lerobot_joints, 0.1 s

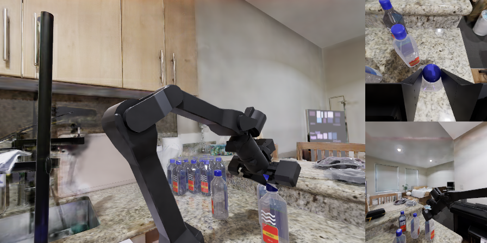R joints 3 68 53 -31 2 2, 338 14 178, 68 1 -73, 1 -100 0, 28. Camera -161 -269 344, 57 82 5, 82 -57 -4
{"j1.pos": 3.4, "j2.pos": 68.3, "j3.pos": 52.9, "j4.pos": -31.5, "j5.pos": 2.0, "j6.pos": 1.9, "grip.pos": 32}

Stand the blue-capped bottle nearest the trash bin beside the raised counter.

{"j1.pos": 3.5, "j2.pos": 68.3, "j3.pos": 55.0, "j4.pos": -33.5, "j5.pos": 2.0, "j6.pos": 2.0, "grip.pos": 22}
